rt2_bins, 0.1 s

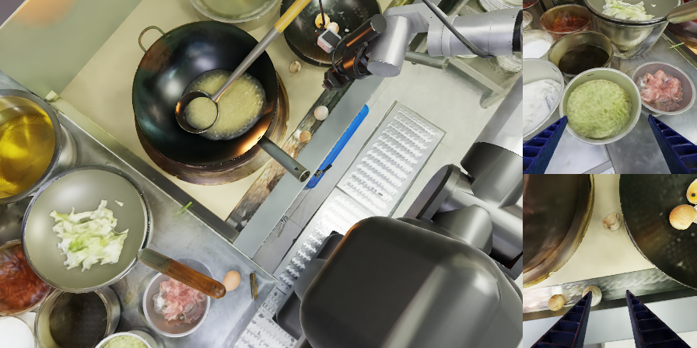R 330 -474 88, 38 -1 -93, -15 -99 -5, 46. L 246 418 174, 75 -31 -59, -38 -93 0, 103. Camera 212 4 981, 12 -17 -98, -80 -59 0

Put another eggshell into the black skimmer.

0 121 149 120 130 129 137 143 128 128 128 128 128 128 0
